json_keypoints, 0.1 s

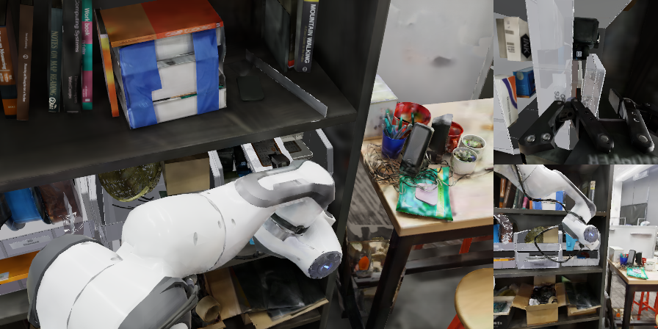R 676 18 214, 76 63 -17, 12 12 99, 49. Camera -135 -309 1013, 67 33 -67, 44 -90 0
{"arm": {"points": [585.0, -57.0, 234.7, 672.1, 14.0, 180.3, 680.3, 22.5, 248.4]}}

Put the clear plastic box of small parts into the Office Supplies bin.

{"arm": {"points": [540.9, -87.9, 246.3, 627.0, -16.4, 191.0, 636.3, -8.4, 258.9]}}
